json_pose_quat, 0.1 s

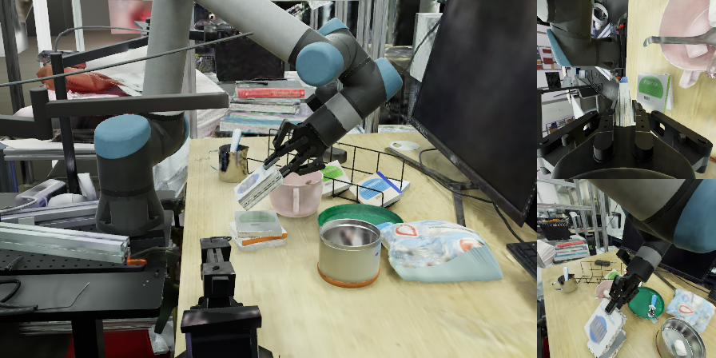R 301 -144 157, -78 5 -62, 62 -4 -78, 24. Camera 27 -1256 586, 21 91 -37, 97 -23 0
{"arm": {"position": [0.301, -0.144, 0.157], "rotation": [0.316, -0.657, -0.616, 0.299], "gripper": 0.024}}

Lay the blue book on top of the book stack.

{"arm": {"position": [0.299, -0.144, 0.155], "rotation": [0.320, -0.653, -0.618, 0.299], "gripper": 0.000}}
